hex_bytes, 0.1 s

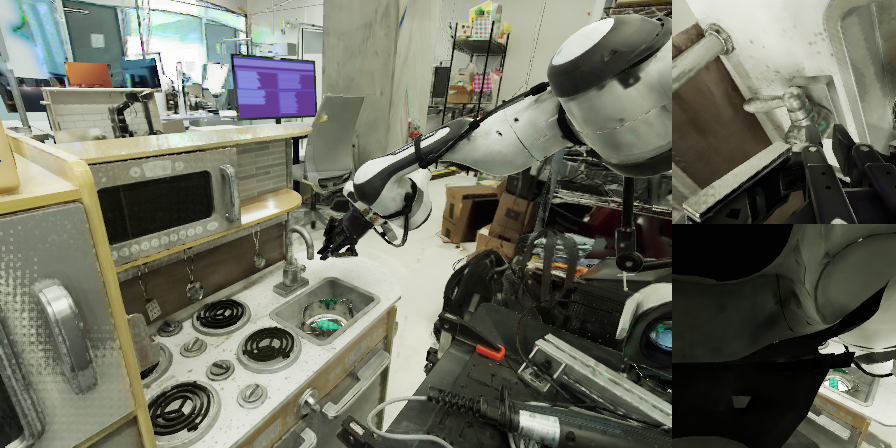R -19 423 834, -63 76 15, 41 48 -77, 11. Camera 529, 1 37 93, 100 -3 0

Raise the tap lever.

80A7C885C86D82D74EF30
